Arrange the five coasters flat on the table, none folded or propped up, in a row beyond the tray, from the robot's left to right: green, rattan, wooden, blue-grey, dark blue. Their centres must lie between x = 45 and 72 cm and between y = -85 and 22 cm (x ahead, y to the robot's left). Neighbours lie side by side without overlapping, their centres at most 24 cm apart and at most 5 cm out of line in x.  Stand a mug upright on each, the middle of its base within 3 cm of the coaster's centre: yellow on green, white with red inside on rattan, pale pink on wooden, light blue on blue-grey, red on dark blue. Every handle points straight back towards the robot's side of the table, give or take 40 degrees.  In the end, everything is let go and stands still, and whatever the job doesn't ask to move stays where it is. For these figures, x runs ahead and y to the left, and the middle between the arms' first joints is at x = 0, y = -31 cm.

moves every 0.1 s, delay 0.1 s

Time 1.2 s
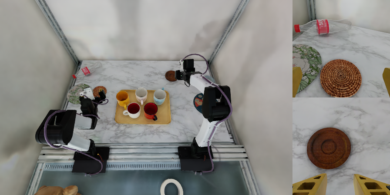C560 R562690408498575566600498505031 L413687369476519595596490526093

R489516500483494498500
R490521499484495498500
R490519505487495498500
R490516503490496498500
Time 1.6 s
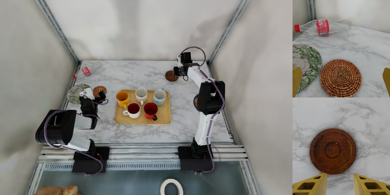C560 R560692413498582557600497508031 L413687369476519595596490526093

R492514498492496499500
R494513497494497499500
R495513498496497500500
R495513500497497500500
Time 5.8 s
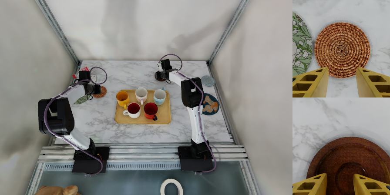C560 R527712422483579559595497531031 L413700378492586550599504510031

R470533454485492494500
R477533457486493494500
R485533461486495493500
R493533465486496493500
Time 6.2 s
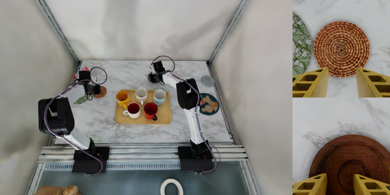C560 R514712417478579557592498539031 L413700377492586550599503510031

R502532469486498493500
R508532472487500493500
R511520474487500493500
R511507474487500493500
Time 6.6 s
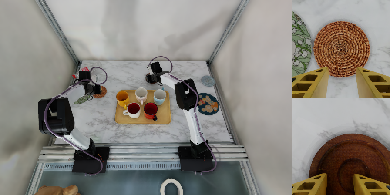C560 R510712415476579556591498542031 L413700377492586550599503510031

R511493474487500493500
R511479476488500494500
R513466480491501495500
R513452485495502497500
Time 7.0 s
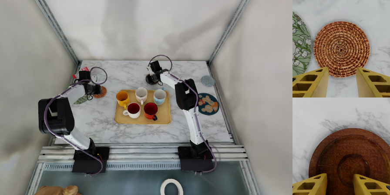C560 R511712411480585548590498543031 L413700377492586550599503510031

R526452489498505498500
R539454491500508499500
R548462492500510499500
R559475492499512499500
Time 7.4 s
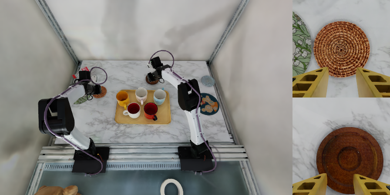C560 R514702409481586547591498542031 L413700377492586550599503510031

R563486491497513499500
R561490490497513499500
R557487491499513500500
R556483492501513500500
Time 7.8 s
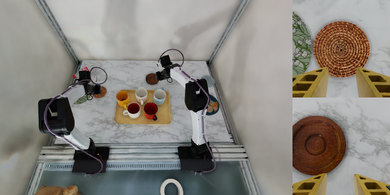C560 R530701408487588546595498532031 L413700377492586550599503510031

R554480494502513500500
R555478497504514501500
R555479498504514501500
R555481497504514501500
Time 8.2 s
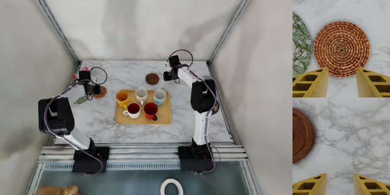C560 R545700407492589546597497523031 L413700377492586550599503510031

R554480497504514501500
R554481496504514500500
R553480496504513500500
R553480496504513500500
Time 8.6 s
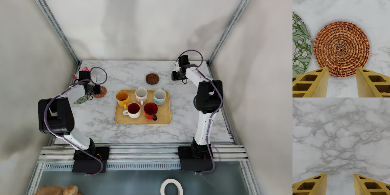C560 R560699406497589546599497512031 L413700377492586550599503510031

R554481495504513500500
R554482494504513500500
R553482493504513500500
R553482493504513500500
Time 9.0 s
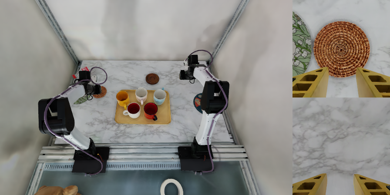C560 R575698406502588547600497500031 L413700377492586550599503510031

R552482492503513500500
R553482492503513499500
R553481492503512499500
R552480493503512499500
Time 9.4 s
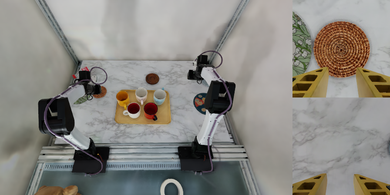C560 R590698405508588546599497489031 L413700377492586550599503510031

R552479494503512499500
R552479494503512499500
R551484492501511500500
R546494490499511500500
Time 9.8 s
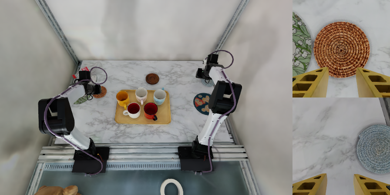C560 R605693406514586549597497478031 L413700377492586550599503510031

R540503490497509501500
R532512490496508501500
R526516490495506502500
R522513489496506501500
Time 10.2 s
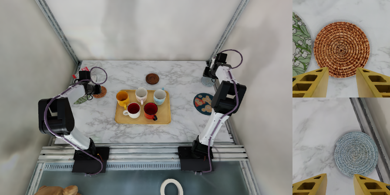C560 R616692406518585549595497470031 L413700377492586550599503510031

R517511492497504501500
R513510493497503501500
R510512495498503501500
R510513496498503501500
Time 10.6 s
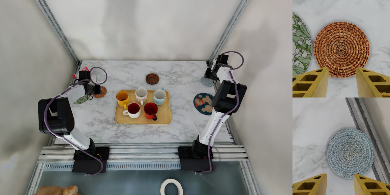C560 R619695405519586547595497468031 L413700377492586550599503510031

R510512496499503500500
R511512497
R511510497
R511509496
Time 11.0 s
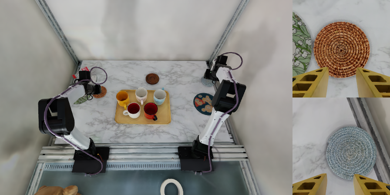C560 R619697406518587546595497468031 L413700377492586550599503510031

R510508495
R510508495499503500500
R510508494499503500500
R510508494499503500500
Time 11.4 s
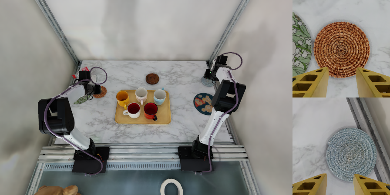C560 R619697406519586547595497468031 L413700378492586550599503510031

R509507494
R505507495
R502505497
R499502499
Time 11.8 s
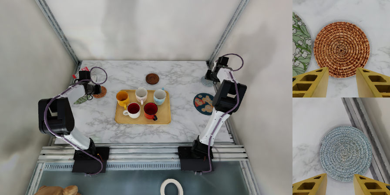C560 R622699405519587546594497466031 L413700378492586550599503510031

hold
hold
R505509509 L499510512
R511517519 L497520523
R515519525500501500500 L497525528
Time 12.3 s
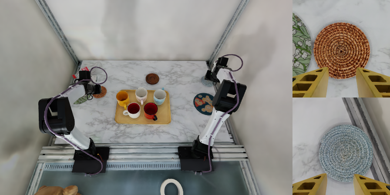C560 R622701405519587545594497466031 L413701379492586550599503510030

R516515524 L497527523
R515508521503502499500 L498523519
R511505516504501499500 L498521513
R508506512504501499500 L499521509
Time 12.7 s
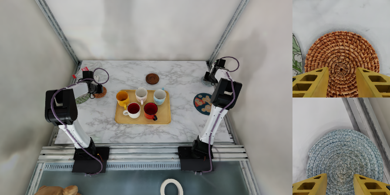C560 R625711411519588543594497465031 L412711385492587549599503510030

R504509506503501499500 L500522500
R502513501503501499500 L501527492
R499521493 L502530485
R496527486 L502529484
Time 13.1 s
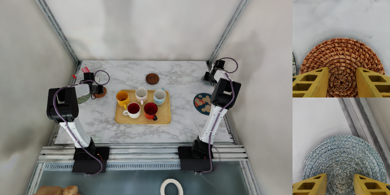C560 R627713414521585548594497465031 L412714388492584554599503510030

R494531479495500502500 L508530482494502499500
R492535476492500503500 L514530481492503499500
R483535475490499504500 L528531485490507499500
R473535474488497505500 L539532490489510499500
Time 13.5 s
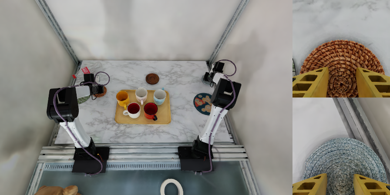C560 R627713416523580556594497465031 L412713390491581558599503510030

R469535473486496505500 L543532490489511499500
R458534472485494506500 L544533494488511499500
R444533472484491506500 L541534496487510500500
R434533472483489506500 L540534498486510500500
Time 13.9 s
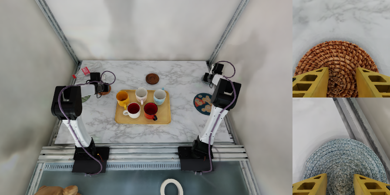C560 R626713416524577559594497465031 L423713396497579561600504501030

R429532472482488505500 L541536498485510500500
R431530472482488505500 L541536498485509500500
R436529471483489504500 L539537497485509500500
R438529470483489504500 L541538494485509501500
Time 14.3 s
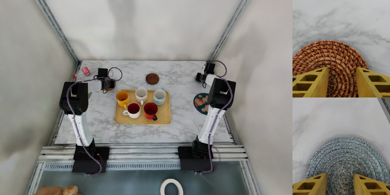C560 R610713417518578560597497475031 L434714405502578562600504492030

R438528469483489503500 L542539492484509501500
R440528470483489503500 L542539489484509502500
R439527470483488503500 L543540488484509502500
R440527470483488502500 L543541486483509502500
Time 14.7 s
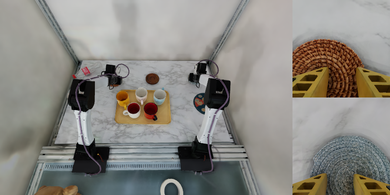C560 R595713417512578561599497485031 L447714413507578563599504484030

R443527469483488502500 L541542486483509503500
R442527469483488501500 L537541485484508503500
R442528469483488501500 L533540482484508503500
R444528469483488500500 L529540481484507503500
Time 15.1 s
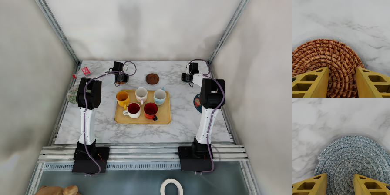C560 R580713418506578562600497495031 L459714419511578562597504477030

R449528471484489500500 L522539478484506504500
R453529473484490500500 L516539476484505504500
R462528475484491499500 L509533473484503503500
R467528477484492499500 L505528473485503503500
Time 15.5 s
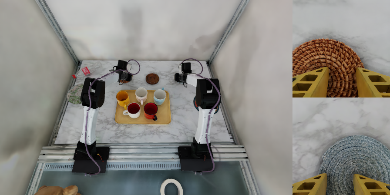C560 R566713418500578562600497505031 L465714421513579560596504473030

R478528477484495499500 L504514473486503503500
R486528477485496499500 L504500475487503503500
R490515476485497499500 L505486476488503503500
R491503476485497499500 L506472479490502502500
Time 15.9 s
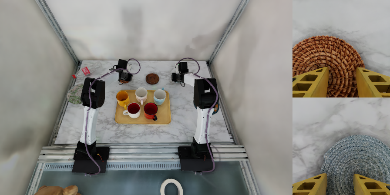C560 R561713418498579561600497508031 L465714419512582555596504473030

R491489476485497499500 L501461481493501500500
R491475478487497499500 L495454480496499500500
R494464476490498499500 L482460474497495499500
R497453476494498500500 L473467472498492499500
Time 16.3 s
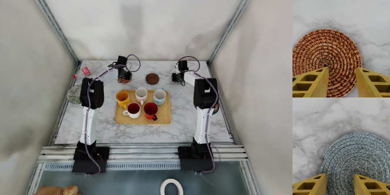C560 R561713415498585553600497509031 L464707415511585551596504472030

R499442477 L464479468497490499500
R506443473501500500500 L458490469497488500515
R512453465501501501500 L457494470497487500515
R517468457 L461491474500487500508
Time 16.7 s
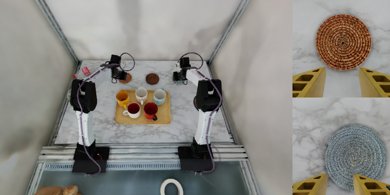C560 R562703409499586550600497509031 L454701407507587550598503480041

R523478455498502500515 L462486477502487500500
R525479457500503500515 L461483478503487500500
R522476460501502500509 L460484478503487500500
R521472463503501500500 L459485477502487500500
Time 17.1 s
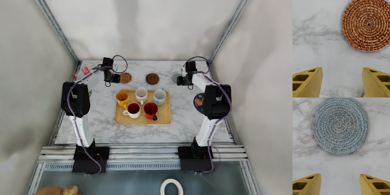C560 R570701394501589546600497504044 L442699400501587549600503492045

R520470466505501500500 L460488476501487500500
R520472465505501500500 L461489475501487500500
R520474465505501500500 L461490474501487500500
R521474466505501500500 L461490473501487500500
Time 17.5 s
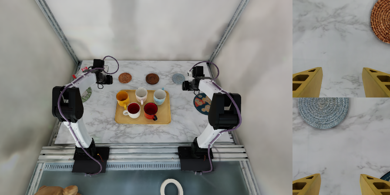C560 R577697382503589546600497500045 L428696394495587549600503505045

R520476467504500500500 L462490474501487500500
R520477466504500500500 L461490474501487500500
R519479463503500500500 L461491473501487501500
R518482460501500500500 L462493473500488501500
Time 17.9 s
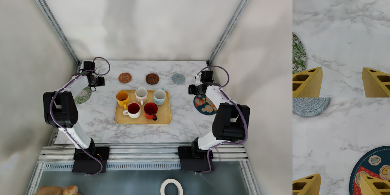C560 R586693372505587549600497495045 L416693387489586549598503517045

R517483458500500500500 L462493472500488501500
R516485456499499501500 L463494472500488500500
R514487456499499501500 L466495471499489500500
R507490466 L477497477499492500500
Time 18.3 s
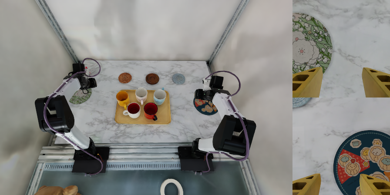C560 R594690361508586550599496490045 L402691381483586549595503530045

R502496472498497501500 L483503480498493500500
R501501476498497501500 L487508481498495500500
R502503475498498502500 L486511481497495500500
R501500479 L488507485499495500500
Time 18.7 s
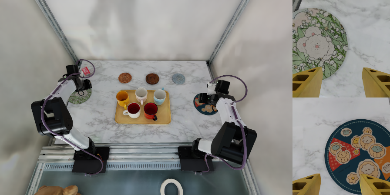C560 R598690354509587549599496488045 L395692377479586547593503536045

R497499487500497501500 L493505491
R494500492500496501500 L498507494
R494502495501496501500 L500509495
R495502498502497500500 L500510496
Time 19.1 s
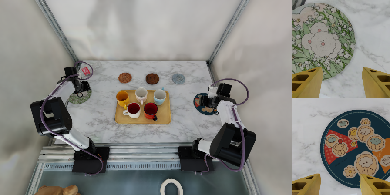C560 R599693351508588548599497488045 L393694376478586546592503539045

R497501500502497500500 L499511496
R498500502503498499500 L499514495
R499498504503498499500 L499514494
R498498503503498500500 L500514494
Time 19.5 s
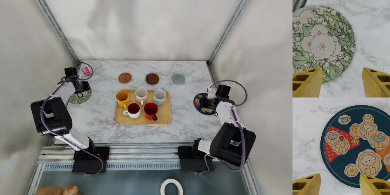C560 R599695350508588547599497489045 L392694377478585548592502539045

R498496502502498500500 L501513493497499500500
R498496502502498500500 L501513493497499499500
R498496501502498500500 L501514492496499499500
R498496501 L501514492496499499500
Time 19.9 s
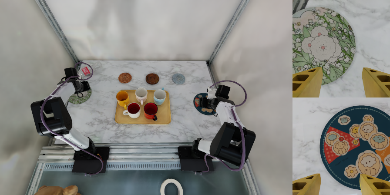C560 R599696350508587548599497489045 L392694377477584549592502539045

R498496501 L501512493496499499500
R498496500 L501508495
R499496500 L500503497
R499496500 L500501498
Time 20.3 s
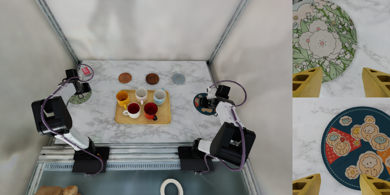C560 R598695351507587548599498490045 L392697376478586546592503539045

R500496500 L500501498
R500497500 L500501498
L500501498
L500501498
